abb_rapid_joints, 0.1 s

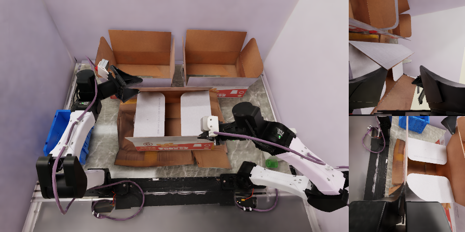R joints 52 46 61 -47 -26 -32, 102 -82 289, 13 87 -47, 96 0 28, 2. L joints -2 71 54 2 50 -66, 327 147 304, 60 -79 -16, -8 -26 96, 83. Camera -191 45 943, 50 -6 -86, -5 -100 4
T_ROB_R: MoveAbsJ [52.4,45.8,60.9,-47.3,-26.2,-31.7], vmax, fine, tool0;
T_ROB_R: g_MoveTo 1.8;
T_ROB_L: MoveAbsJ [-2.2,71.1,53.6,1.9,50.4,-65.7], vmax, fine, tool0;
T_ROB_L: g_MoveTo 83.0;

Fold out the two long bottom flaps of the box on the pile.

T_ROB_R: g_MoveTo 0.0;
T_ROB_L: MoveAbsJ [-3.4,78.4,60.7,3.1,44.6,-69.4], vmax, fine, tool0;
T_ROB_L: g_MoveTo 82.8;
